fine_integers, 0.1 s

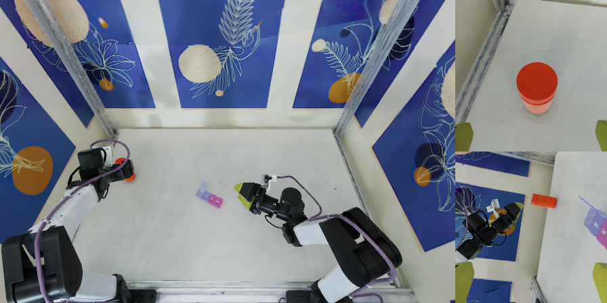R 308 -59 158, 45 89 -7, 15 -16 -98, 89. L 414 409 161, 74 21 -64, 25 -97 -2, 89. Camera -73 -30 860, 63 1 -78, 0 -100 -1
30799,-5902,15828,-16539,2187,-5135,8939,41408,40917,16085,-27177,-3294,-12587,8934

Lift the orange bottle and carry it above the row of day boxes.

30451,-6964,20457,-14868,3013,-5045,9052,41116,40482,16000,-27543,-3211,-12551,8955
